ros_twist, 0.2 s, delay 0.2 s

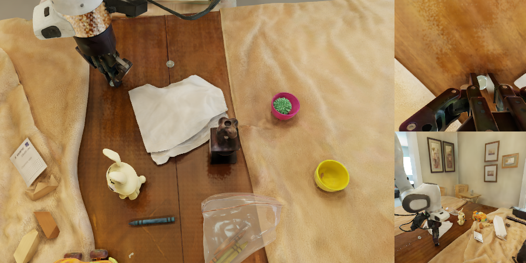R 411 -11 13, 0 1 -100, 49 87 1, 18. Camera 818 189 545, -45 -1 -89, -1 100 0

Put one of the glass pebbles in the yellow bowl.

twist: {linear: {x: 0.047, y: 0.148, z: 0.182}, angular: {x: 0.01, y: -0.01, z: -0.01}}
gripper: {position: 0.000}
